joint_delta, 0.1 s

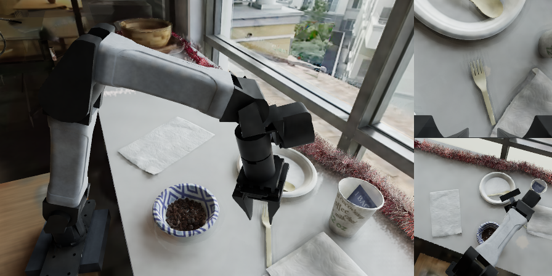R joints -6 108 90 -55 -4 -64, 401 -74 82, 30 3 -95, 81 -53 24, 39. Camera 230 -385 507, 14 80 -58, 99 -15 4

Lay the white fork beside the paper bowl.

R459656735281439313501
